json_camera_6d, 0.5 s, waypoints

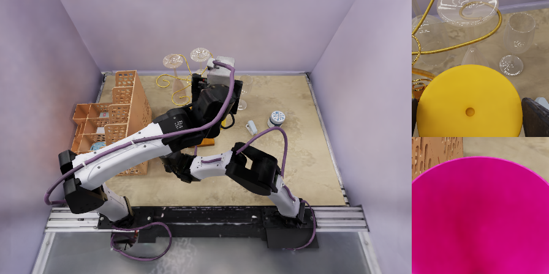R -173 -27 841, -34 -79 52, 94 -30 15, 79. L 34 -136 624, 16 -74 65, 99 15 -7, 76. Camera 859, 0 -48 -88
{"right": {"position": [-0.173, -0.027, 0.841], "rotation": [-0.041, -0.537, -0.843, 0.941, -0.303, 0.148], "gripper": 0.079}, "left": {"position": [0.034, -0.136, 0.624], "rotation": [0.048, -0.654, -0.755, 0.985, 0.155, -0.072], "gripper": 0.076}}

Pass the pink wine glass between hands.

{"right": {"position": [-0.166, 0.029, 0.782], "rotation": [0.111, -0.649, -0.753, 0.967, -0.104, 0.232], "gripper": 0.066}, "left": {"position": [0.035, -0.148, 0.641], "rotation": [0.056, -0.659, -0.750, 0.983, 0.166, -0.073], "gripper": 0.059}}
